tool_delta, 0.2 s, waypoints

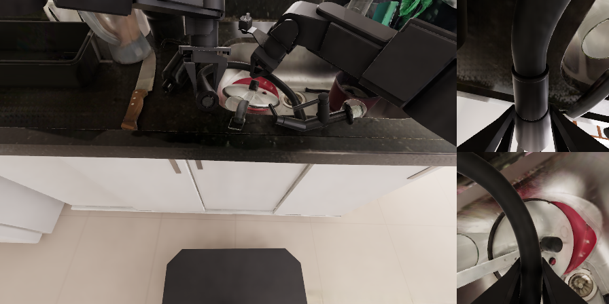R 77 386 487, -37 90 21, 52 1 85, 20. L -53 330 352, -4 86 -51, 97 14 17, 40. Base. Camera 546, 0 86 50, 100 0 0

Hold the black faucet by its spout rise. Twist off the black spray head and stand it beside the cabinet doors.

R506501490504510504480 L491501477486504500460 B500500500
